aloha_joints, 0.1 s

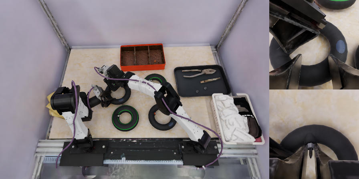R joints 53 145 125 -27 -5 0, 369 204 52, 33 60 -73, 82 -56 -9, 12. L joints 6 111 14 84 61 11, 308 196 53, 57 -81 -12, -82 -57 2, 50. Camera -160 10 979, 48 4 -88, 1 -100 -4
[0.105, 1.935, 0.237, 1.472, 1.066, 0.191, 0.59, 0.924, 2.525, 2.184, -0.468, -0.084, 0.004, 0.14]

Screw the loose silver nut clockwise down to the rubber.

[0.105, 1.951, 0.233, 1.357, 1.072, 0.205, 0.59, 0.897, 2.533, 2.177, -0.456, -0.137, 0.266, 0.00]
